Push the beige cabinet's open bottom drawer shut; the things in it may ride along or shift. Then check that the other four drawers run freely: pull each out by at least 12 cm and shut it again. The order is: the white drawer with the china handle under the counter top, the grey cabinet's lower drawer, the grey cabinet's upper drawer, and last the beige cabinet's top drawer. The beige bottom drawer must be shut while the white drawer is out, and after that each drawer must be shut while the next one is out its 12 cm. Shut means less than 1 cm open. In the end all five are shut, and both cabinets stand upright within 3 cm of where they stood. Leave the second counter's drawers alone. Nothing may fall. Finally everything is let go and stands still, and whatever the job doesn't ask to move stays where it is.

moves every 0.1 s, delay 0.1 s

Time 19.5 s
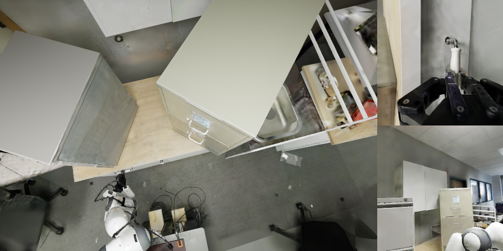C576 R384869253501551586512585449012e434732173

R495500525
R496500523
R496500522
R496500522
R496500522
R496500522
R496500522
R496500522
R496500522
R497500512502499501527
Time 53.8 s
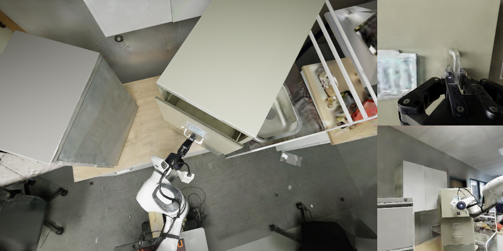C576 R506713287558520579489598483011e467677125

R452501424
R458500433
R468500449
R476500464
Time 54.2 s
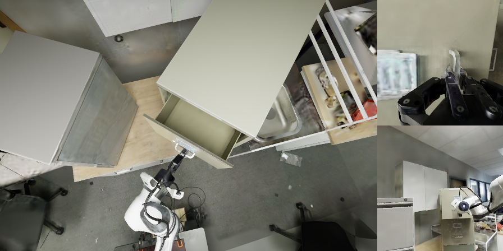C576 R497713272558520579489598482011e464673112

R483500475
R487500481
R489500484
R489500485
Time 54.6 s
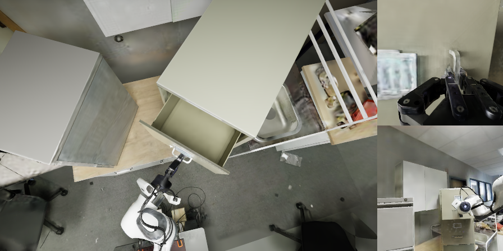C576 R496713270557520579490598482011e464672109

R489500485
R489500485
R498500497
R506500510
R507500512
R515500524
R522500537
R526500543
R530500550
R533500554
